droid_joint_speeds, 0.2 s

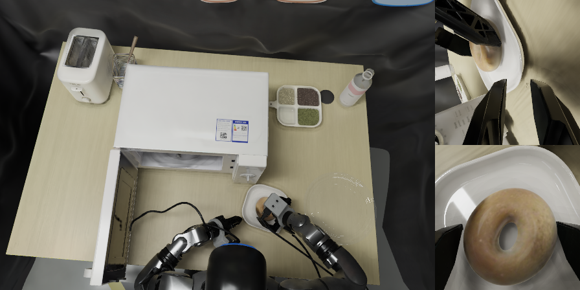R joints -29 -61 43 -17 46 32 14, 248 -110 23, 35 53 -77, 82 -57 -2, 81. L joints -7 34 -29 -26 65 -22 -40, 198 -13 40, 38 -70 -61, -29 53 -79, 20. Camera 76 56 1138, 32 1 -95, 8 -100 1

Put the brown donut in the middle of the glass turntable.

[-0.01, 0.01, -0.01, -0.02, 0.03, 0.04, -0.03, 0.21, 0.00, 0.00, 0.00, 0.00, 0.00, 0.00, 0.00, 0.76]
